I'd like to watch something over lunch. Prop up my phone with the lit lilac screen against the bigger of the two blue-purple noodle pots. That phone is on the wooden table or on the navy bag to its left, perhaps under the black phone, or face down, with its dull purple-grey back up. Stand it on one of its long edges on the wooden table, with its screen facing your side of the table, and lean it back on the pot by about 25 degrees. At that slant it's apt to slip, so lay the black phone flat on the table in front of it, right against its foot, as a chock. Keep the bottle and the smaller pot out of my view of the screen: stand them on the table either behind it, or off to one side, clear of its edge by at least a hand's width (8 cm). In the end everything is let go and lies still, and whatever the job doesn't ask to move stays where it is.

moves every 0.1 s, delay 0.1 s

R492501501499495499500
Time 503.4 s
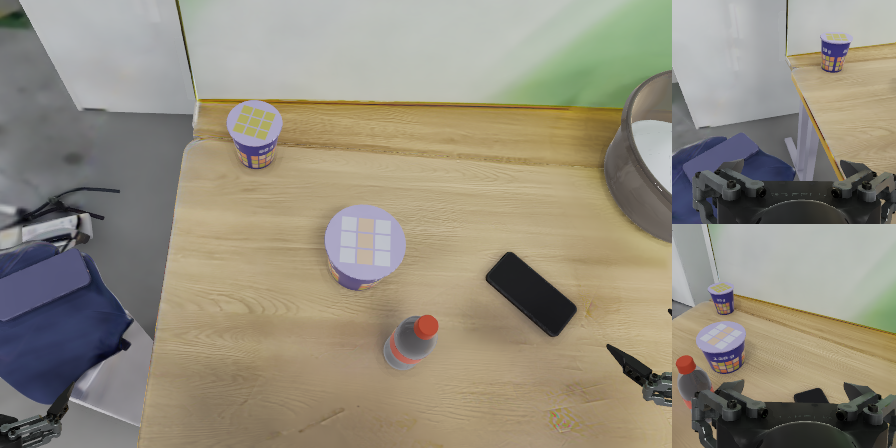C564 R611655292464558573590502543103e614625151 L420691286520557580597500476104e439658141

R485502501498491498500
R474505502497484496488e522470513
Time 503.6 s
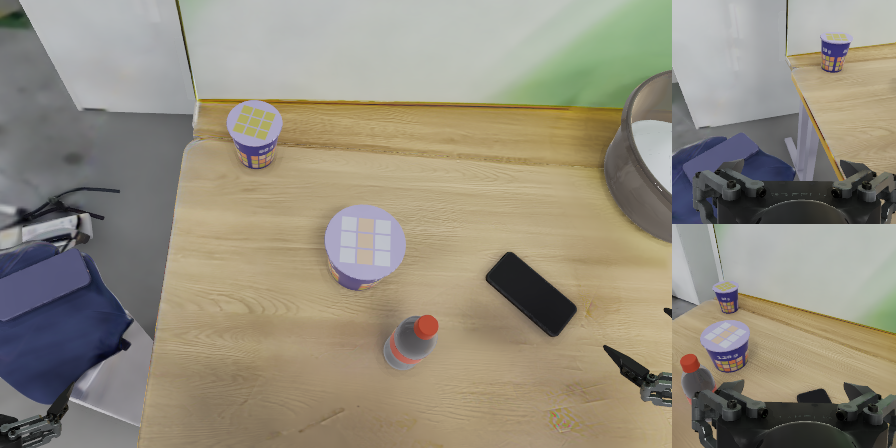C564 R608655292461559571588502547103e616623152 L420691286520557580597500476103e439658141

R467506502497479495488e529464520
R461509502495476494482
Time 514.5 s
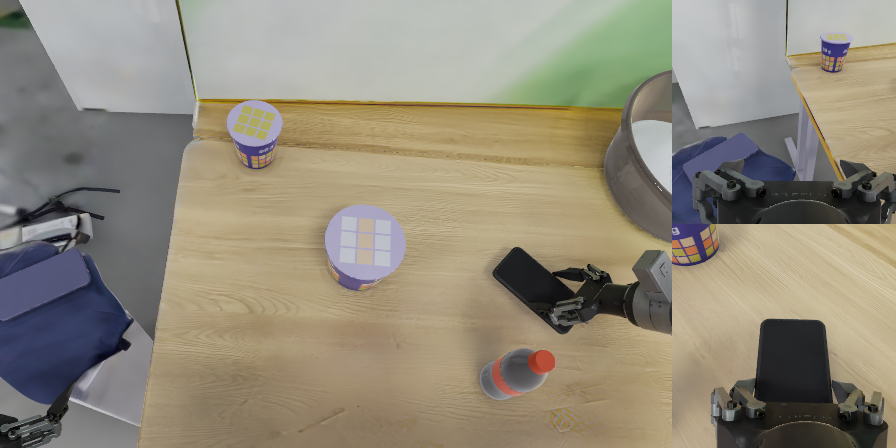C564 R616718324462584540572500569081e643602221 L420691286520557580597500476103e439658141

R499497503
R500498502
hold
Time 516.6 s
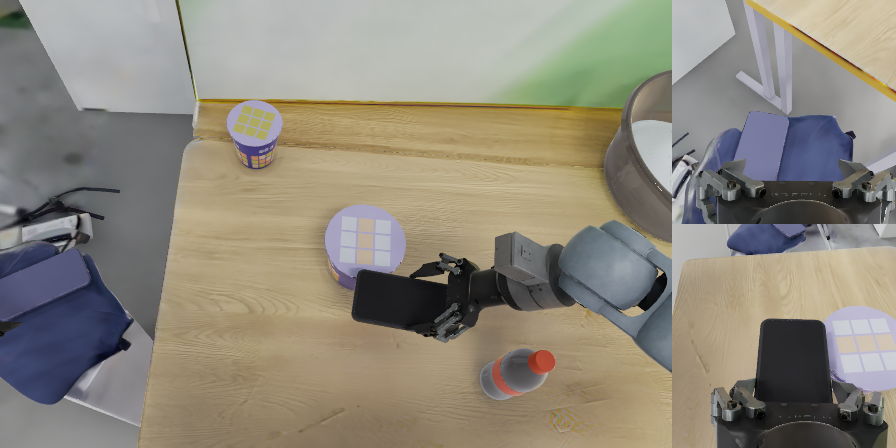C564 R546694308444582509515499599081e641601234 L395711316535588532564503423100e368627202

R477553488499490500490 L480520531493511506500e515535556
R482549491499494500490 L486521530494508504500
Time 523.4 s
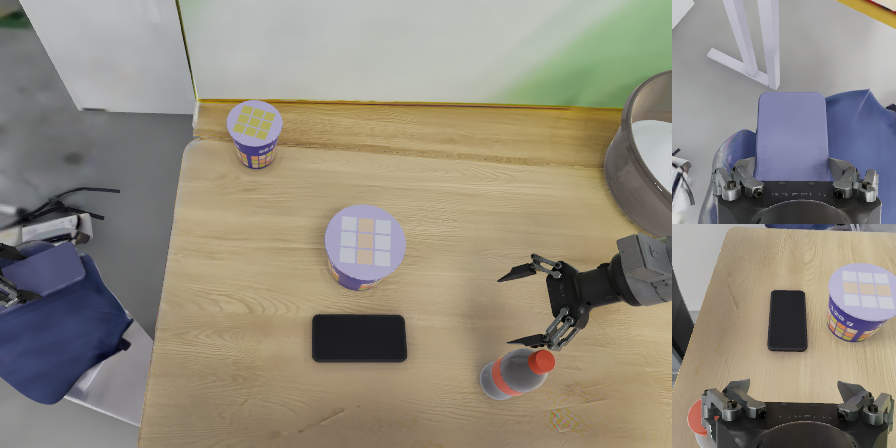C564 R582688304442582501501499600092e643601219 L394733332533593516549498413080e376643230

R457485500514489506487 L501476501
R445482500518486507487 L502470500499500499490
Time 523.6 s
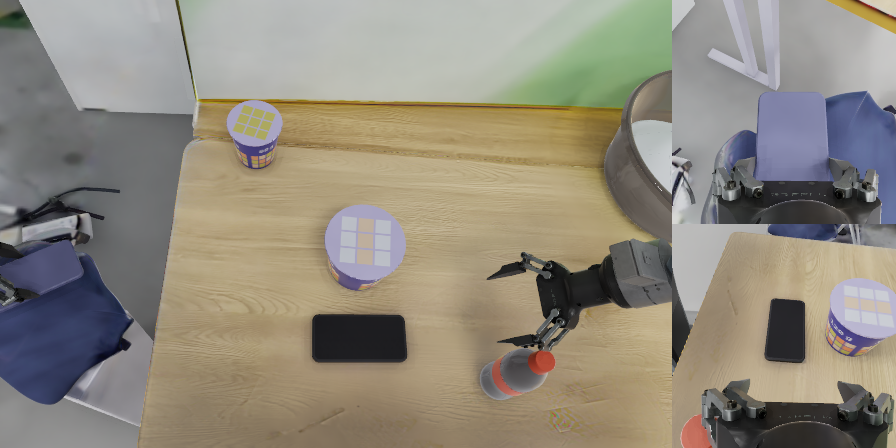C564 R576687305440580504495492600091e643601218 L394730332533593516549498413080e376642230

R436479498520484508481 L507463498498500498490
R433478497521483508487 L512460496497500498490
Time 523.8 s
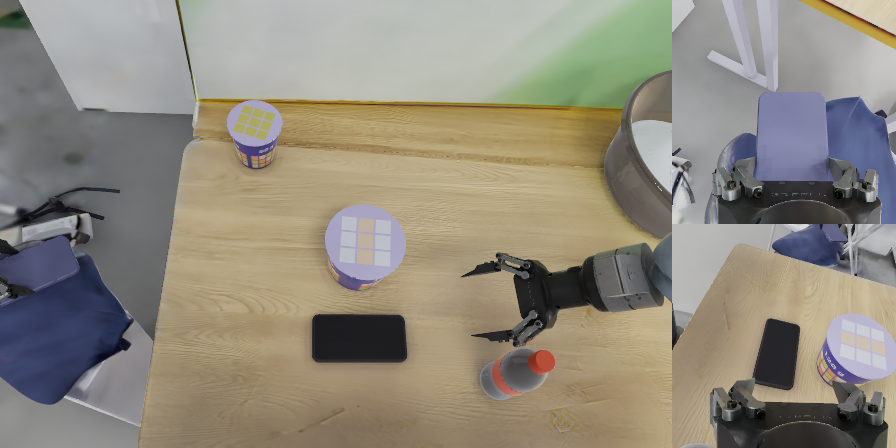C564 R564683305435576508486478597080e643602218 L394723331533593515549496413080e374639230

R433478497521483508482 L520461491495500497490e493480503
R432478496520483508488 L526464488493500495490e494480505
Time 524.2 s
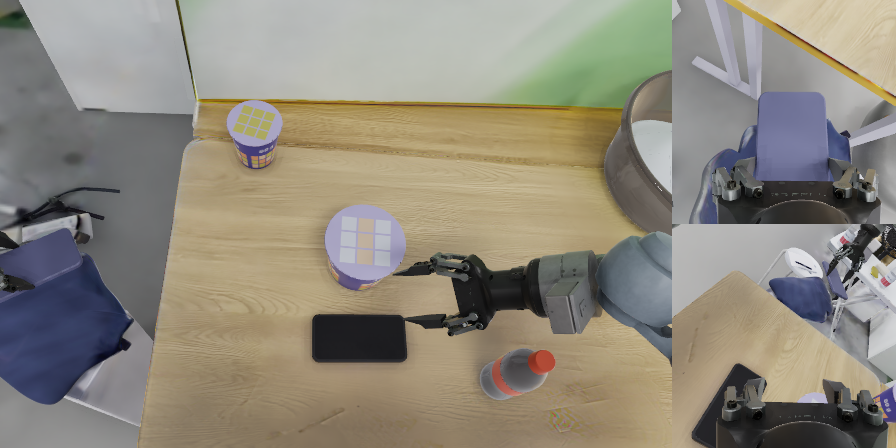C564 R537673306424564514470447580061e643600223 L402708327539592507550486415080e372633230

R437493497515487506487 L538483481489500494490
R440502498511489505492 L541485483489500494490e500488511
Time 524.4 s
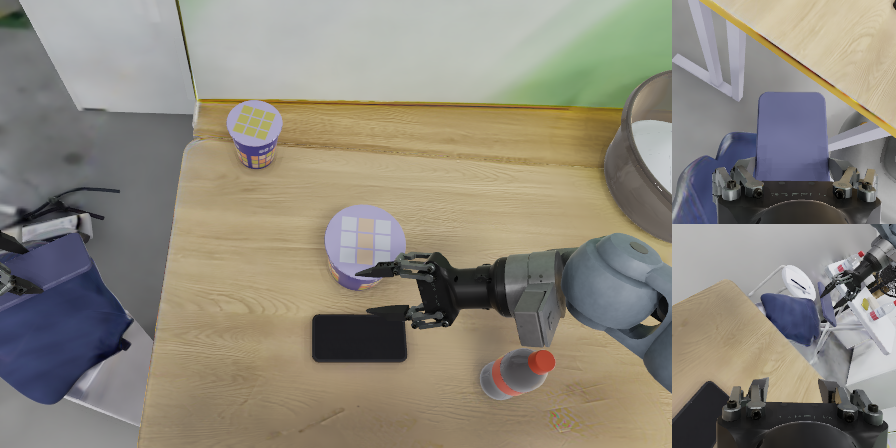C564 R524670306419557514466435568052e642599231 L409704323543590500550477416080e372631232

R458510499505494503495 L542487484490500494490e499483512
R474514499 L539487485491500495490
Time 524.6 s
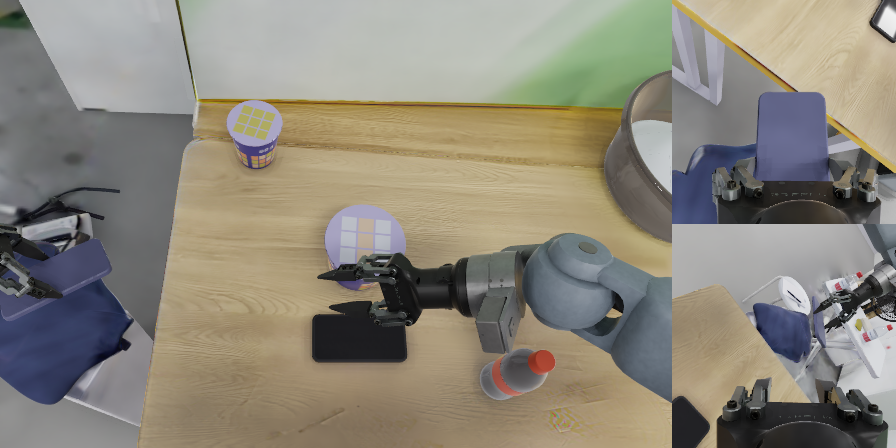C564 R512670305416553512464429561047e639597239 L418701320548587494548467419080e372629234

R490510500 L539488485492500496490
R497504500 L539488484491500497490e500432525
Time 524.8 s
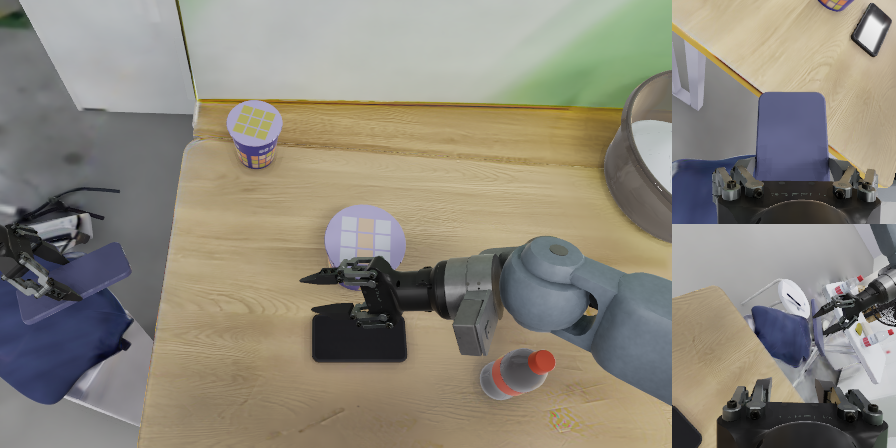C564 R508672305416553512464429560046e638597244 L426699318552585489547461420080e371622237

R501502501 L542487483490499497490e506437526
L544487483490499497490e511445527
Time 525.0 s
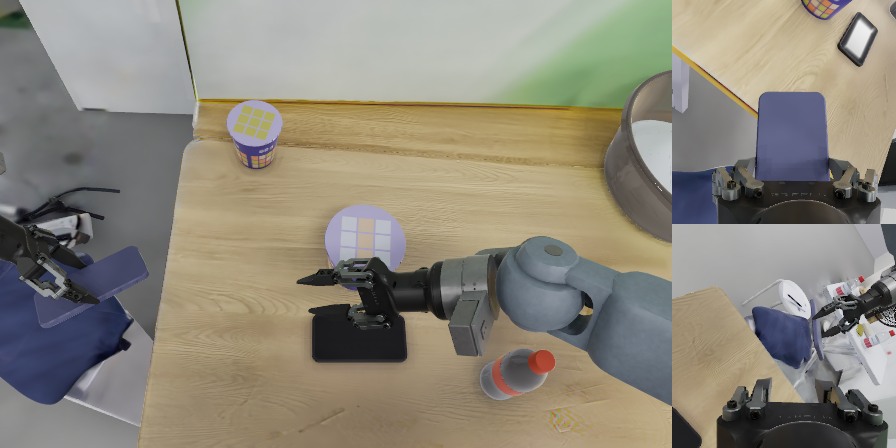C564 R508673305416553512464429561046e637597245 L434697316555582485546456423080e371611242

L542488484492500497490e514456526
L539489486493501497490
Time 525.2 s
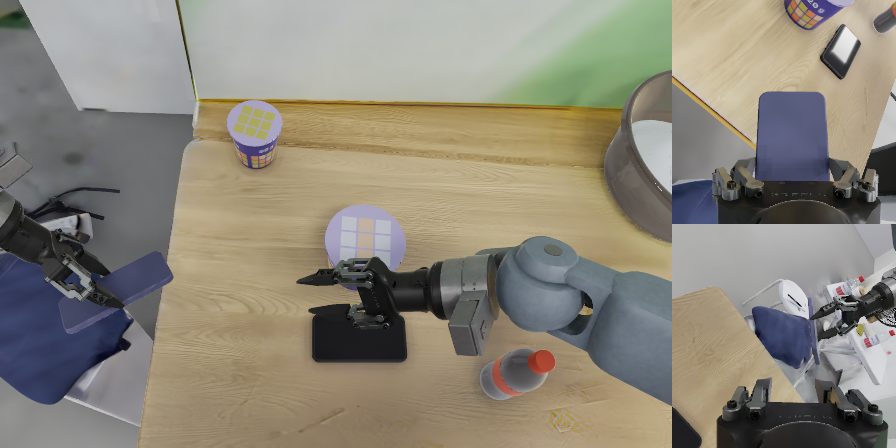C564 R508673305416553512464429561046e637597245 L444694313558579480545449427080e373601247

L539491487493501497490
L541491487493500497490e518477523
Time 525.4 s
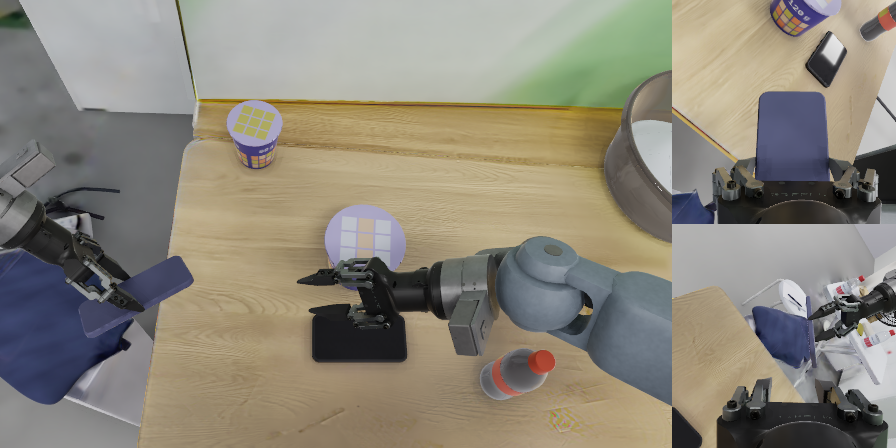C564 R508673305416553512464429561046e637597245 L452692311560576477543444429080e376596252

L541492487493500497490
L540492487494501497490
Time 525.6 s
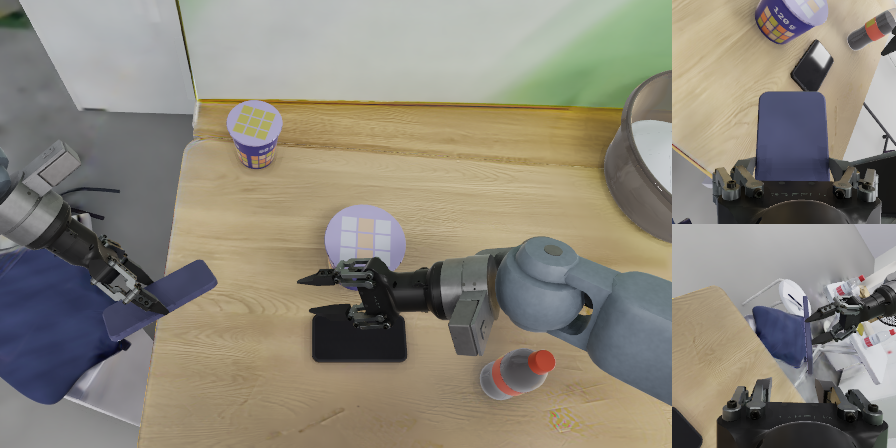C564 R508673305416553512464429561046e637597245 L461690309562573473542440432080e379592256

L540492488494501497490
L539492488494500497490e521485521
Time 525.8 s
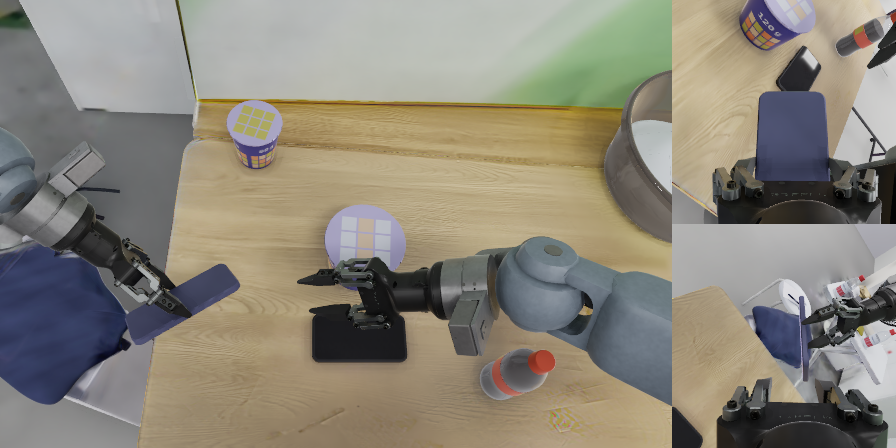C564 R508673305416553512464429561046e637597245 L472688306565570470540435436080e383589261

L532494490494500498490e519487518
L525496491495501498490
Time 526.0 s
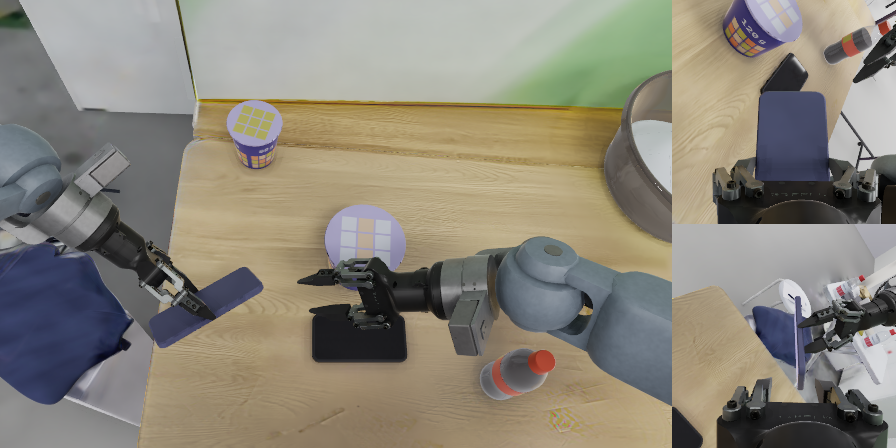C564 R508673305416553512464429561046e637597245 L477686305566567468539432438080e386587264

L518497494497500499490
L513499496e513489509
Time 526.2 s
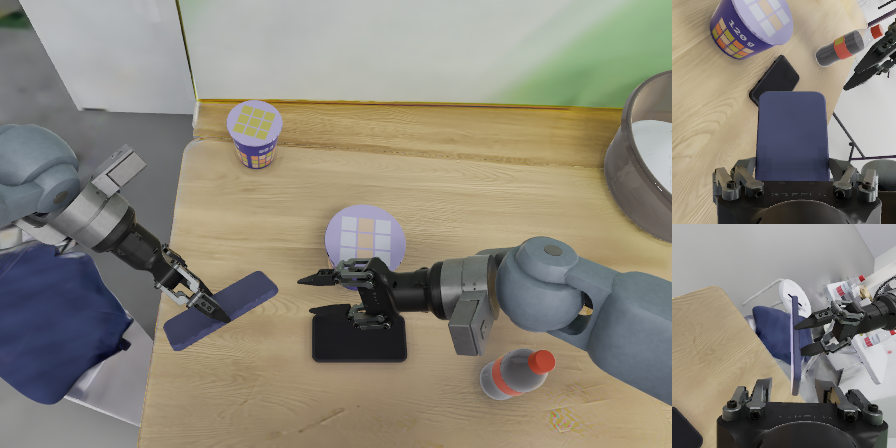C564 R508673305416553512464429561046e637597245 L482685304567566466538430440080e388585267

L507499497e511488507
hold
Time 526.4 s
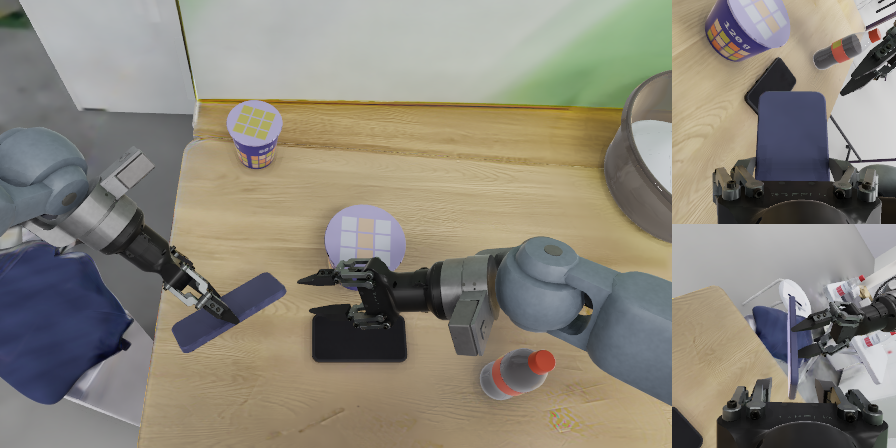C564 R508673305416553512464429561046e637597245 L485685303568565465538429441080e390584268

hold
hold
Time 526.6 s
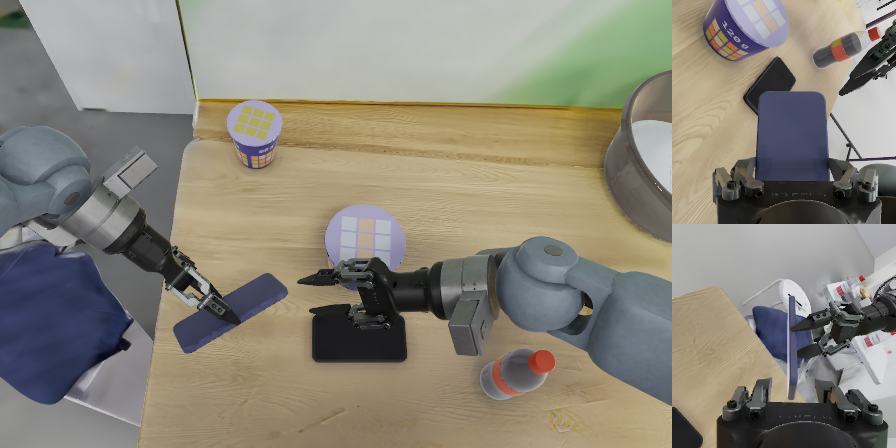C564 R508673305416553512464429561046e637597245 L485685303567565465538429440080e391583268

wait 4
R489505501
R478511502501499500500
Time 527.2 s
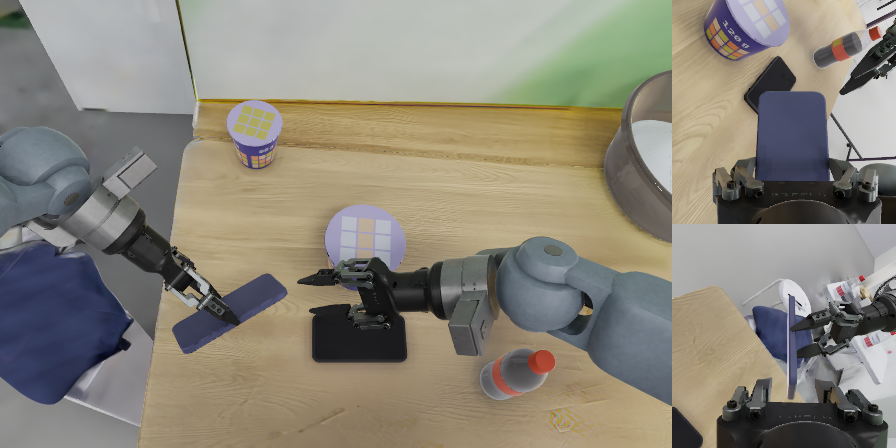C564 R507673305416553512464429561046e637597246 L484685303567565465538429440080e391583268

R471516501501498500494
R470518503501499500494
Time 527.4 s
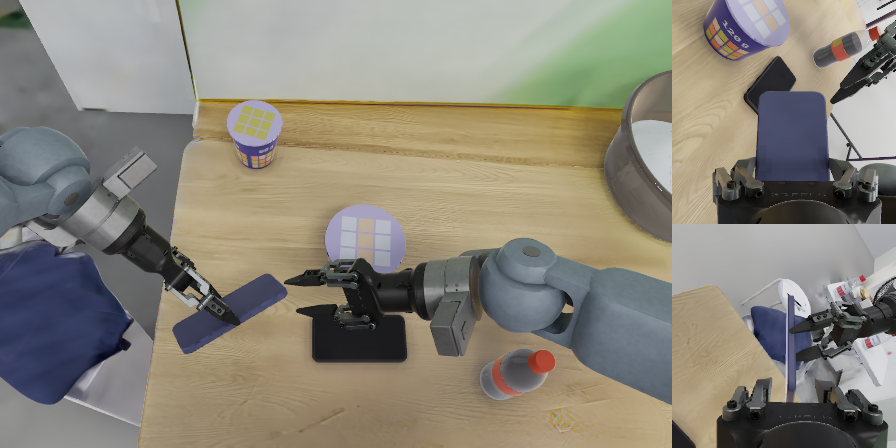C564 R502676306416553512464429560045e634598252 L484685303567565465538429440080e391583268

R474516503500499500486
R478513503500499500489
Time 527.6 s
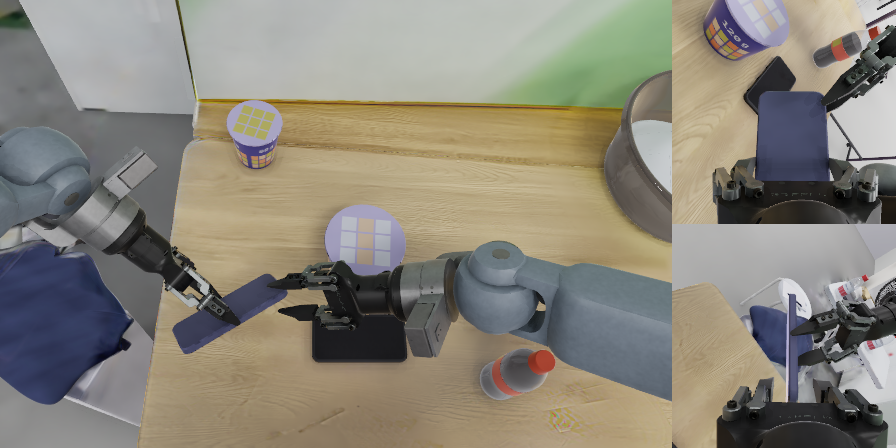C564 R496680306416553511463429560040e631599258 L485685303567565465538429440080e391583268

R489507503500500500462
R496502501500500500468
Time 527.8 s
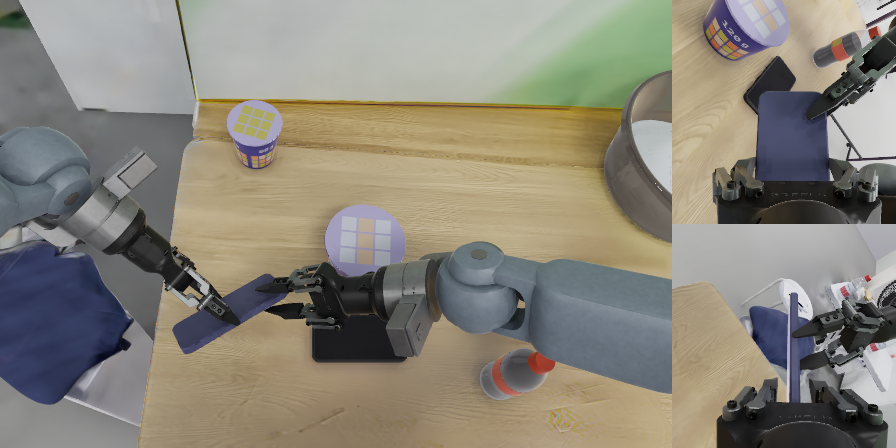C564 R492682306416553511463429560027e628600262 L485685303567565465538429440080e391583268

R500499502501500500479
R500499501501500500491
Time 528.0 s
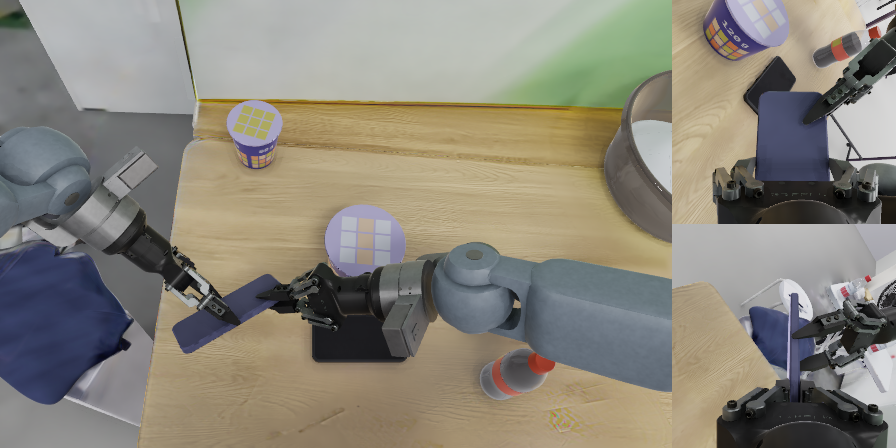C564 R492682306416553511463429560011e628600263 L485685303567565465538429440080e391583268

R500499501500500500491
R500499501500500500491
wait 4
L500500500499500499524
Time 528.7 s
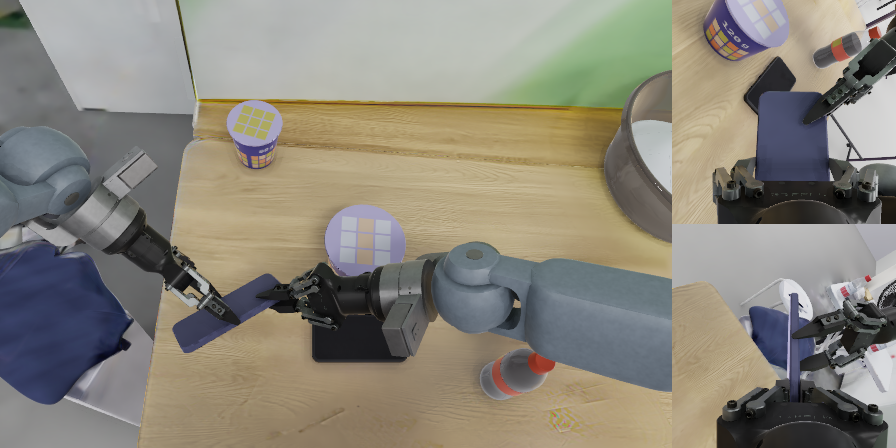C564 R492682306416553511463429560011e628600263 L485685303567565465538429440080e391583268

L500500500499500499524
L500502500500500500519
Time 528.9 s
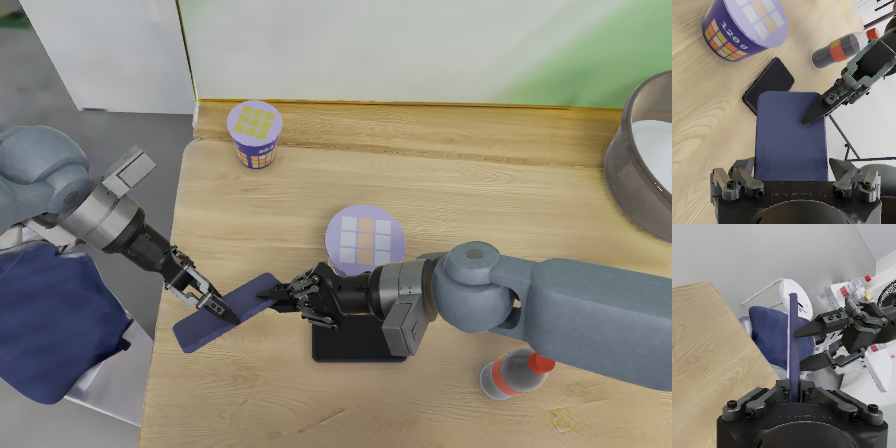C564 R492682307416553511463429560011e628600263 L485685303568565465537429441090e391583268

L500502500501500501506
hold
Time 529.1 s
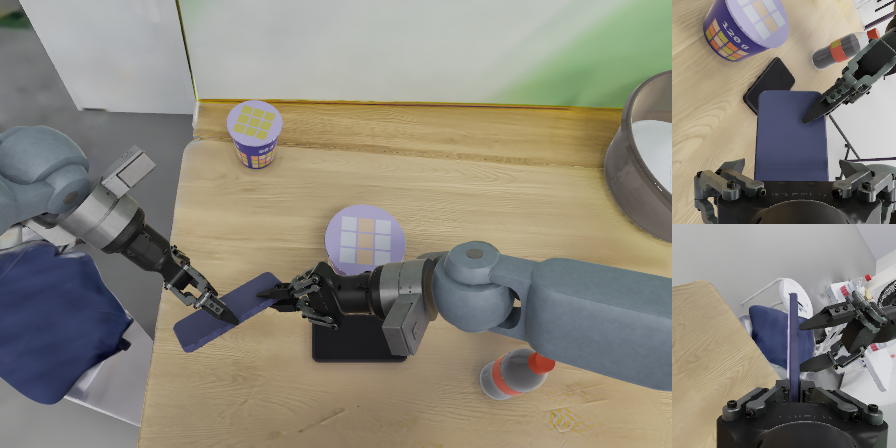C564 R492682307416553511463429560011e628600263 L484685303568565465538429441102e391583269

hold
hold
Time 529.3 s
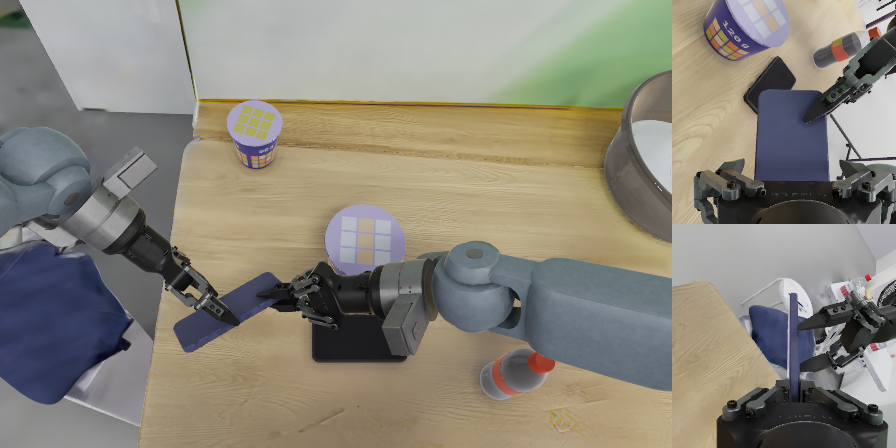C564 R492682307416553511463429560011e628600263 L485685303567565465538429441102e391583268

L491492504
L482484509
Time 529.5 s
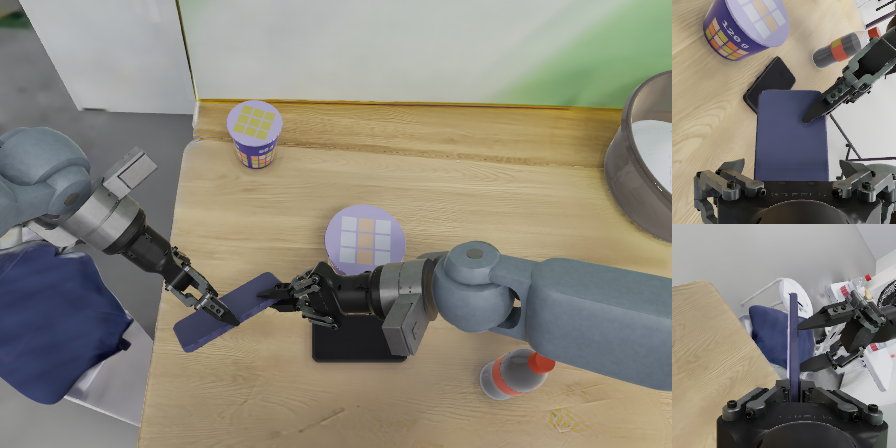C564 R492682307416553511463429560011e628600263 L484685303567565465537429441102e391583268

R509501500496502499491 L462477515e497480489
R517503501492505498491 L448473516e495477485
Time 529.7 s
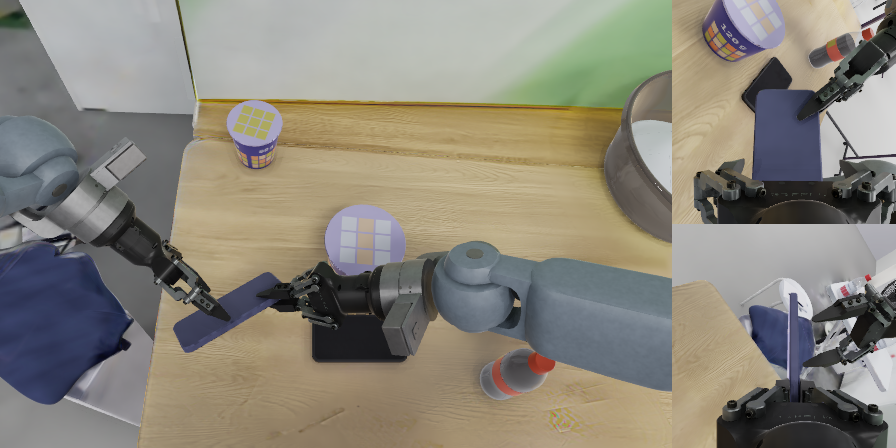C564 R493682307416553511463430561011e628600263 L480680304568564464536428441102e390580266

R531505503486509496491 L441473518
R540507504482511495491 L443475516
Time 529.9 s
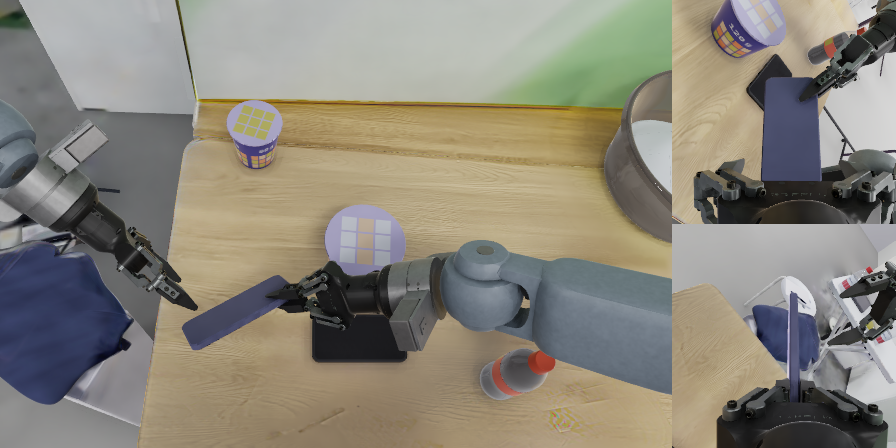C564 R497683306418556510464435567011e630599260 L469675306567564464537428441102e389576263

R547507508480513494491 L456482512
R549508508479514494491 L469487510e505487498
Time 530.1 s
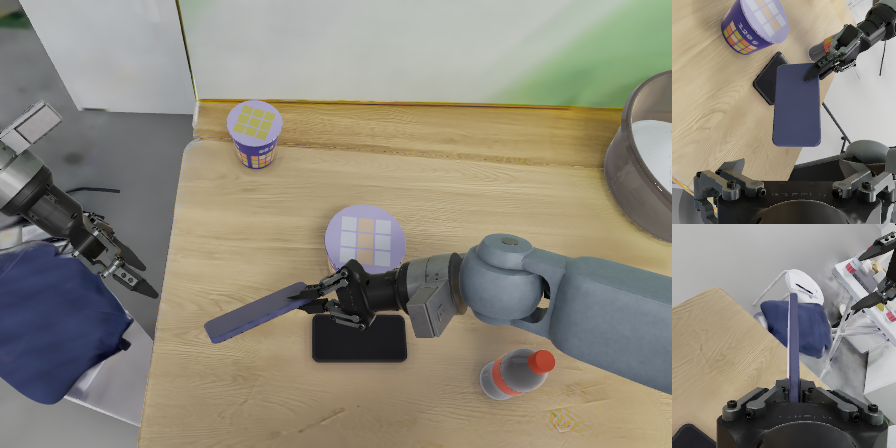C564 R505685307421561508468447579011e632598256 L459670308567565464537429441102e387573260

R550507508479514494491 L485494505e511485504
R551508508479514494491 L493499504
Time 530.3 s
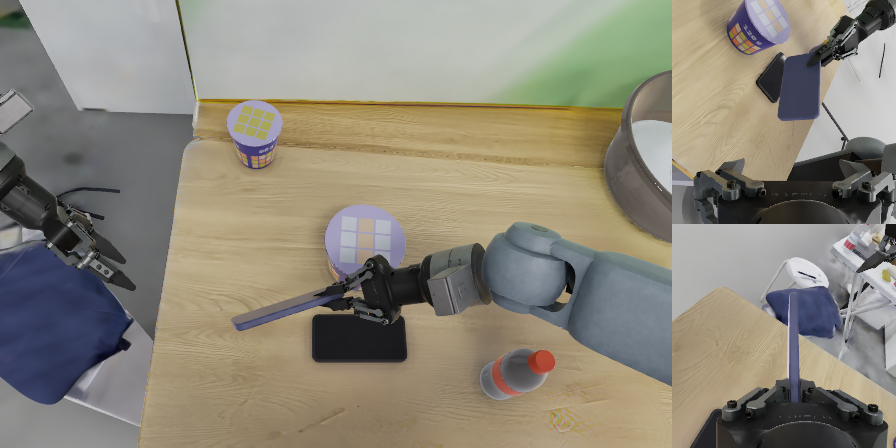C564 R515687308425566506474462589011e634597252 L454667309568565465537429440102e388571259

R551508508479514494491 L498501501
R551508508479515494491 L498501501e512490507
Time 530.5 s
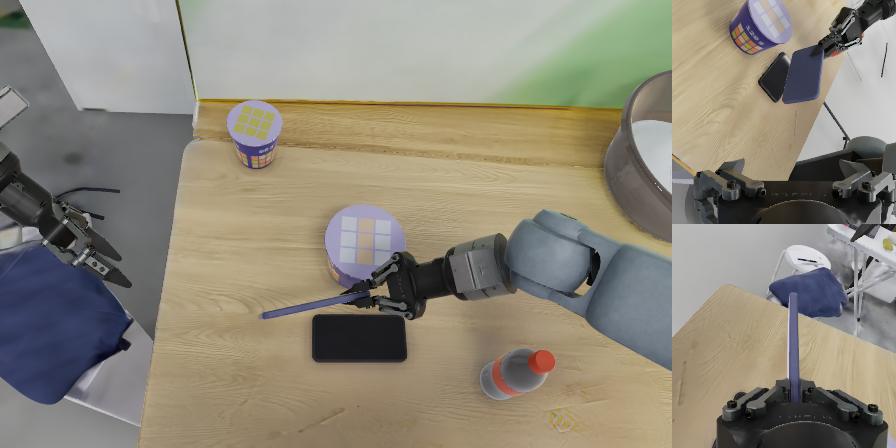C564 R525688309428570502481478596011e636596249 L453667310567565465537429440102e390569260

R547513510480514494491 Le516487508
R544518512481512495491 L497501500
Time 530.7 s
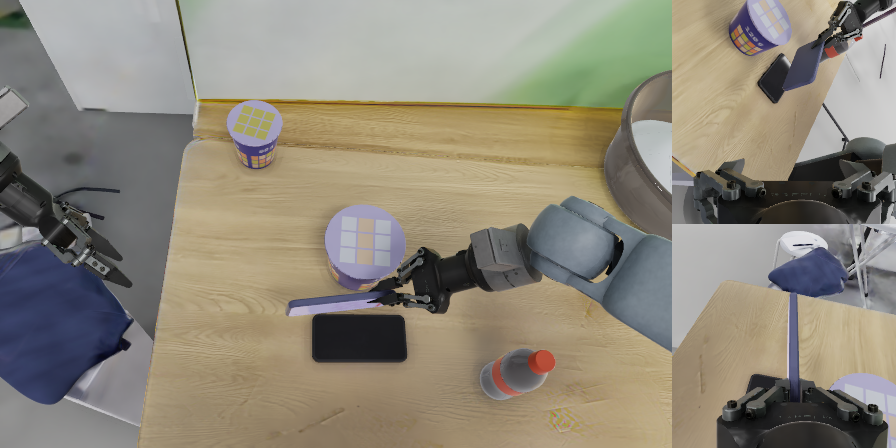C564 R535690310432573498490493599011e636596248 L453667310568565465537429440102e391568261

R532528515487508496491
R522535517492506497491 Le513491507
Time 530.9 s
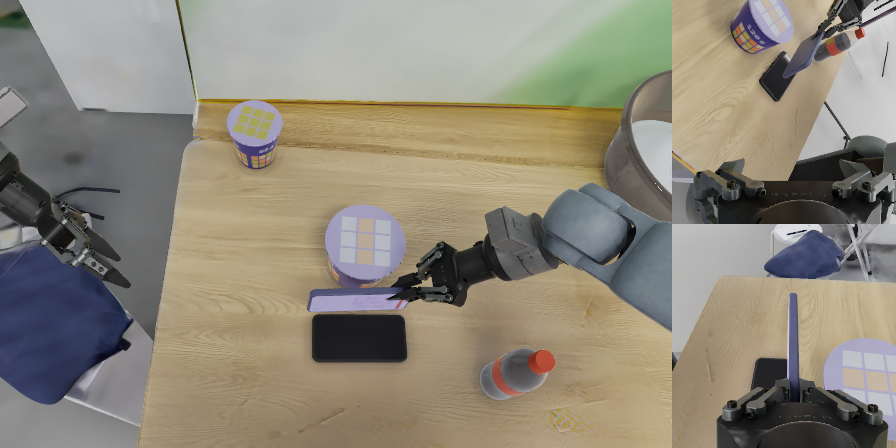C564 R542694313434575494497505600011e635596250 L453667310567565465538429440102e393566262

R510531512496503498491 Le517488509
R505525510
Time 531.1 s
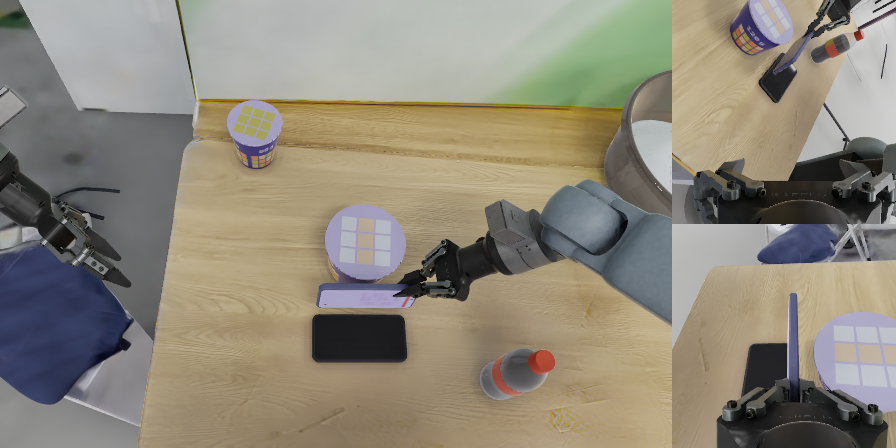C564 R545701315435576493500510600011e633597254 L453667310568565465538429440102e394565262

R501513505
R501505501
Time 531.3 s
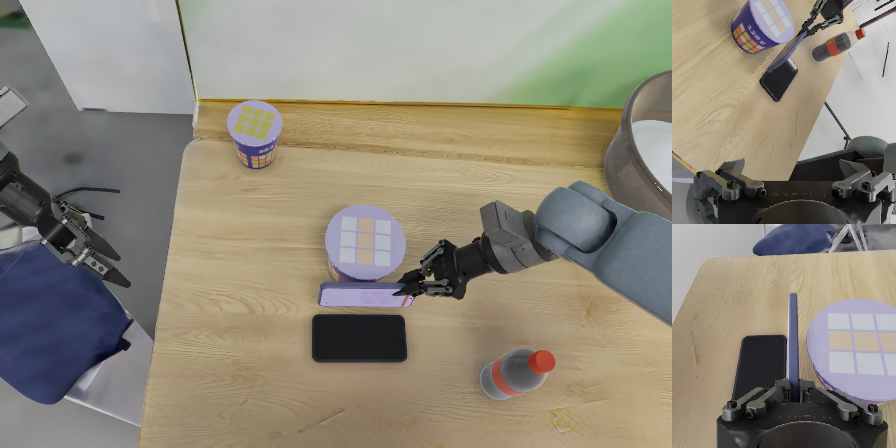C564 R546705317436576493501510599011e632598257 L453667310567565465538429440102e395564263

hold
hold
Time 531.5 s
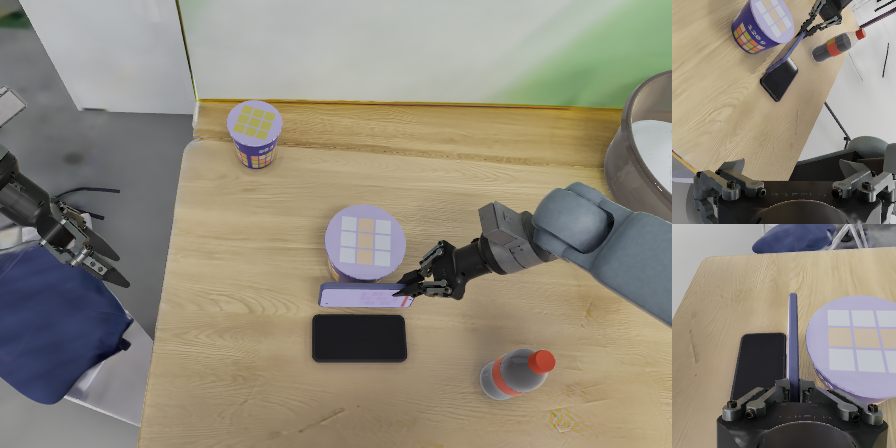C564 R546705317436576493501510599011e631598257 L453667310567565465538429441102e395564263

hold
hold
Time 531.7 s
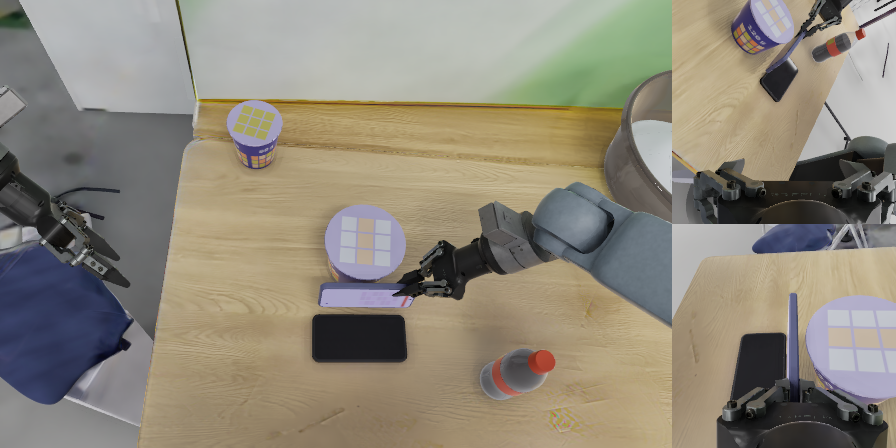C564 R546705317436576493501510599011e631598257 L453667310567565465538429440102e396563263

hold
hold
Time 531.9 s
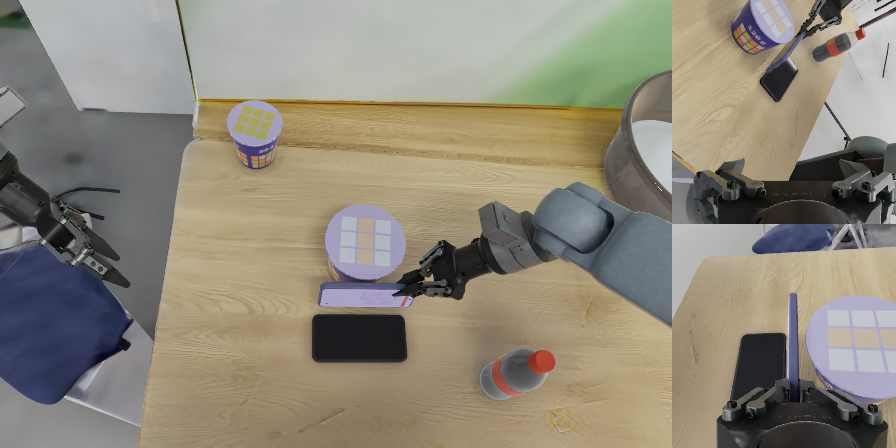C564 R546705317436576493501510599011e631598257 L453667310567565465538429440102e396563263

R500509502497500500491
R498517503494501500491
R499520503492500499491
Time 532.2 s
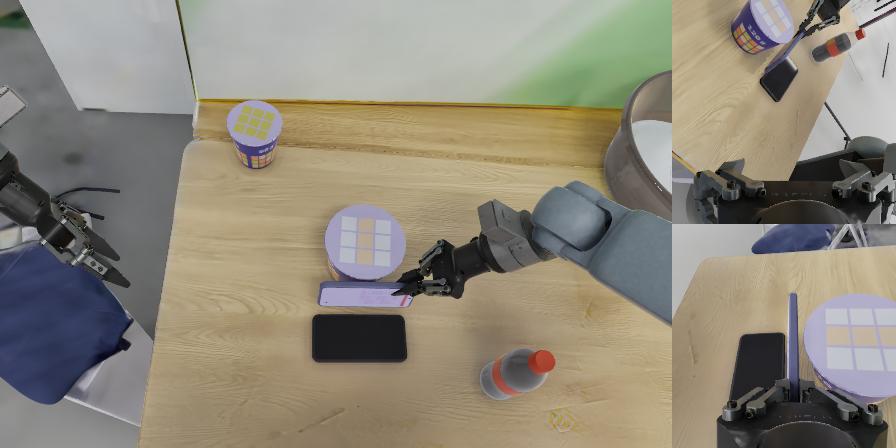C564 R545707318435576491501513599011e630599259 L453667310567565465538429440102e396563263

R501518502491500499491
R502513504492500500491
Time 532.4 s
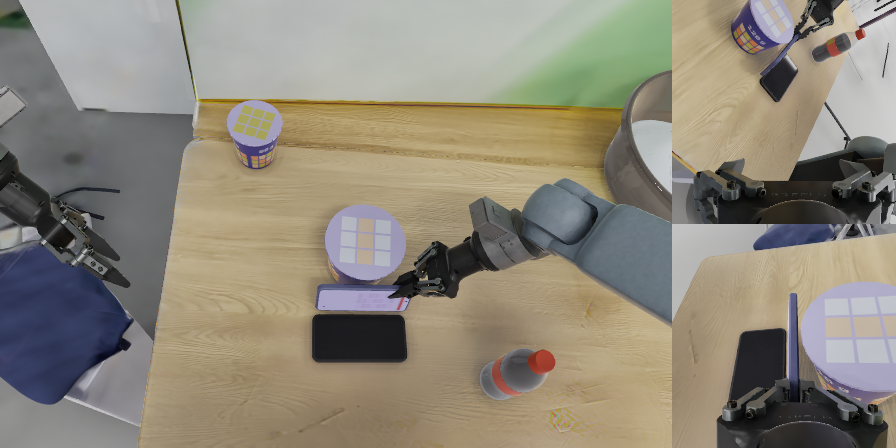C564 R545711318436576486501519598011e627601264 L453667310567565465538429440102e396563263

R502509504492500500491
R502505504493500500491
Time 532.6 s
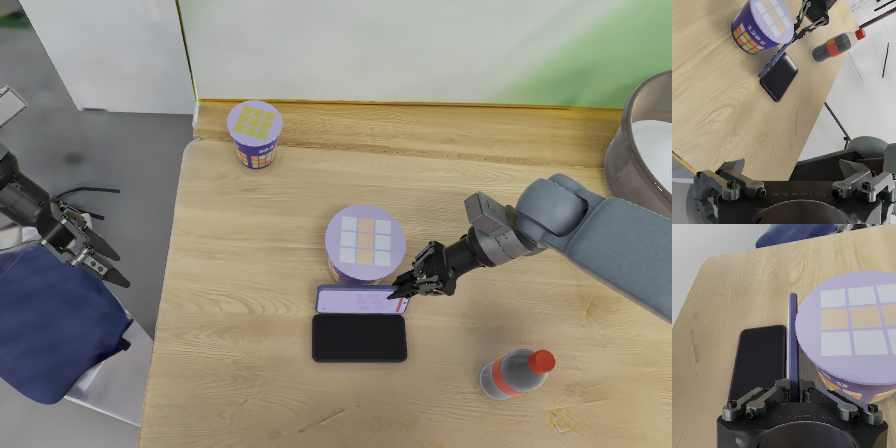C564 R545713318436575482501525597011e625602267 L453667310567565465538429440102e396563263

R501503503495501500491
R501502502496501500491
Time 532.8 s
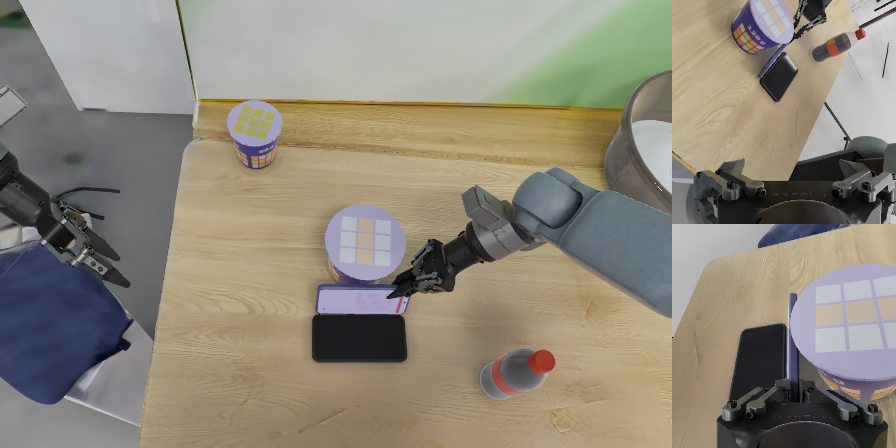C564 R545714319436574478501529596011e623603270 L453667310567565465538429440102e396563263

R500501500496500500491
R499501501496499500491
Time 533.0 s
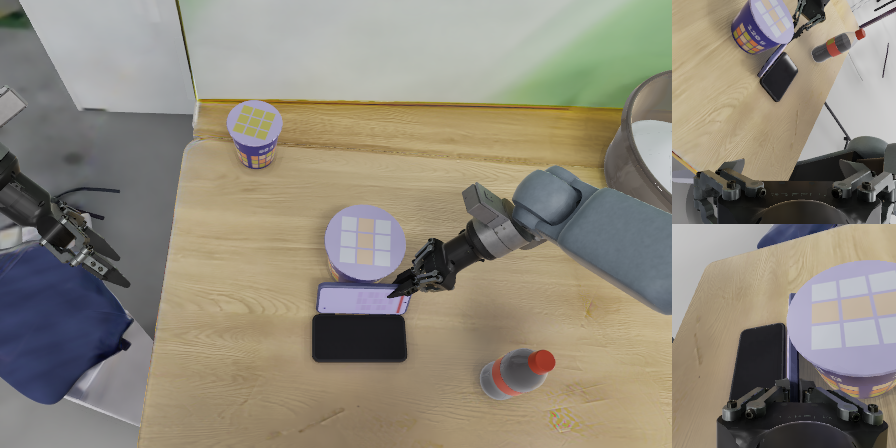C564 R545714319436573477502532595011e622604271 L453667310567565465538429440102e396563263

R500501500495500500491
R500501500496500500491
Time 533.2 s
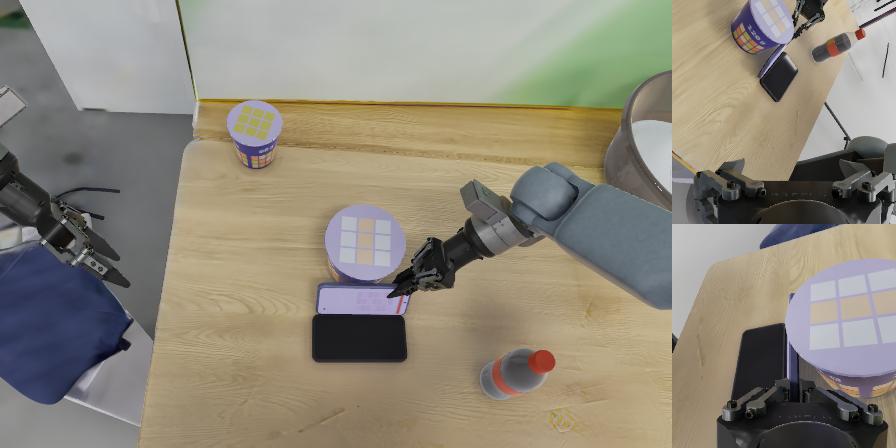C564 R545715319436572474501535594011e620604272 L453667310567565465538429440102e396563263

R500501500496500500491
hold
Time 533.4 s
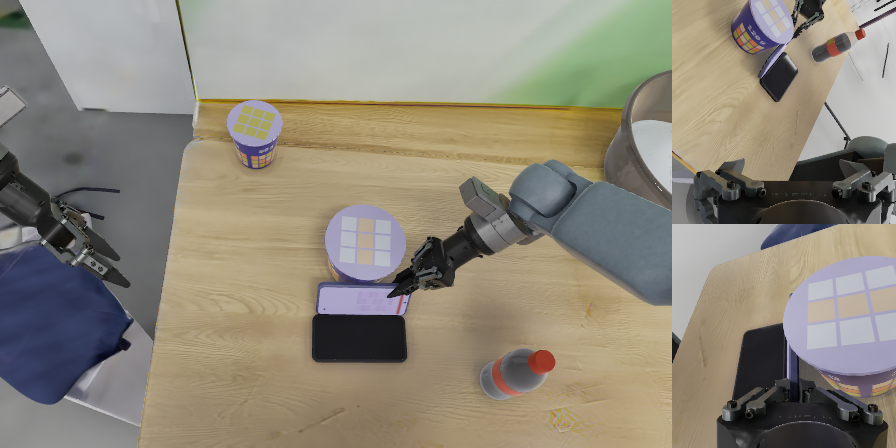C564 R545715319436571472502537593011e619605273 L453667310567565465538429440102e396563263

hold
hold
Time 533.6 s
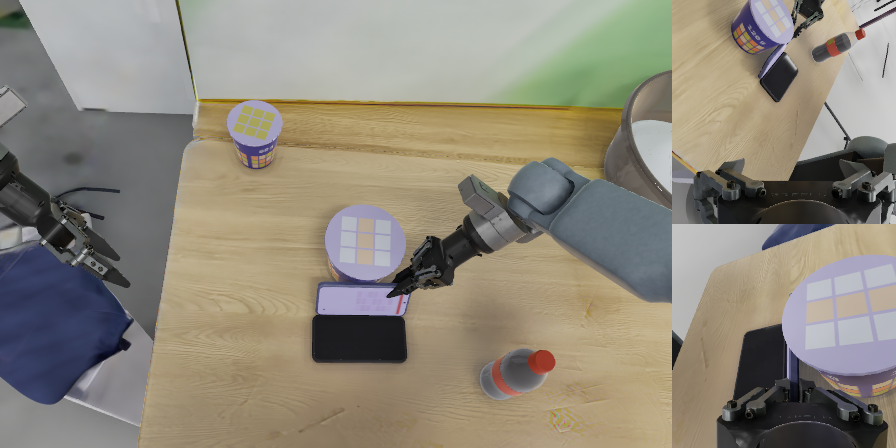C564 R545715319436571471502539592011e619605274 L453667310567565465538429440102e396563263

hold
R500501500500500499515
R500501500500500499515
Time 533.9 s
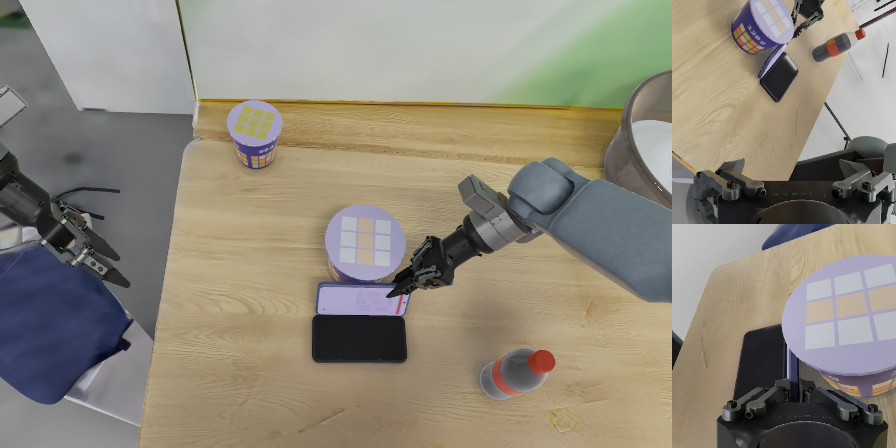C564 R545715319436571471502539592011e619605274 L453667310567565465538429440102e396563263

R500500500500500500513
hold
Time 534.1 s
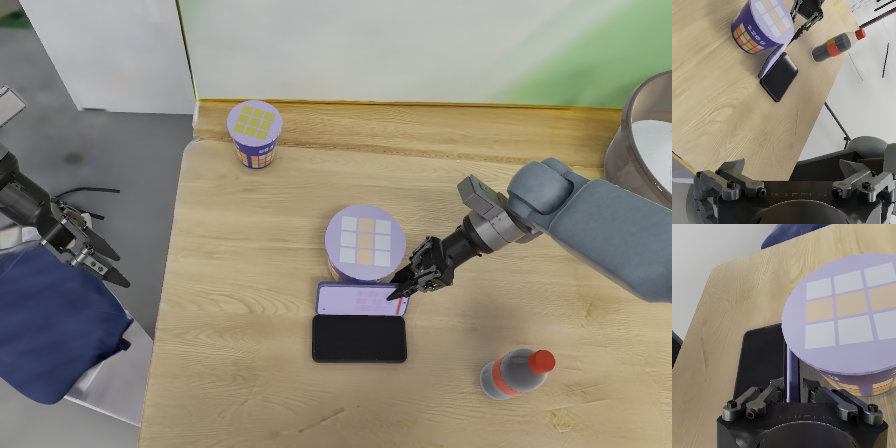C564 R545715319436571471502539592022e619605274 L453667310567565465538429440102e396563263

hold
hold
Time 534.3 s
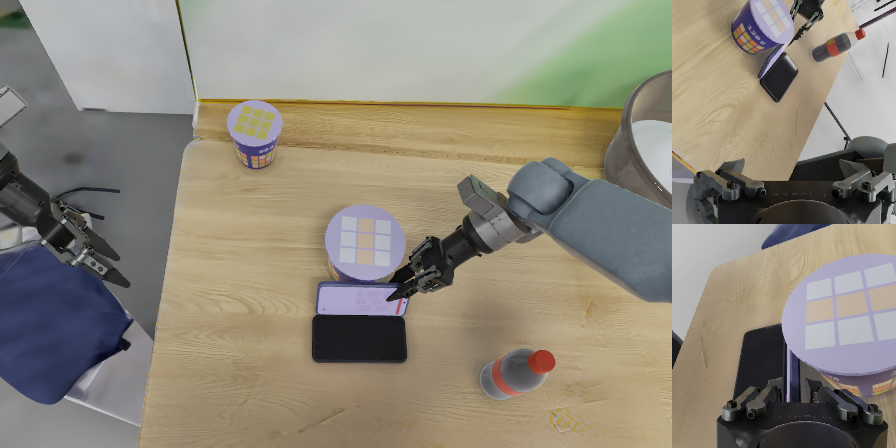C564 R545715319436571471502539592024e619605274 L453667310567565465538429440102e396563263

hold
R507493503
R514486505
R520480509
